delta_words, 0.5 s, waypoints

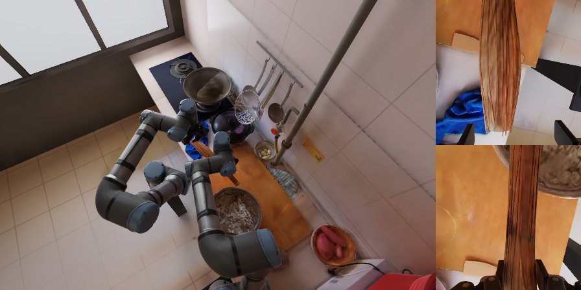R 16 1186 498, 0 100 0, -75 0 -66, 36. L -136 1118 628, -1 100 0, -69 -1 -72, 85. Camera 1419, 0 88 47, 100 0 0

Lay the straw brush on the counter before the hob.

R left 18 away 6 ccw 3 close 36 L right 0 tipaway 0 open 1
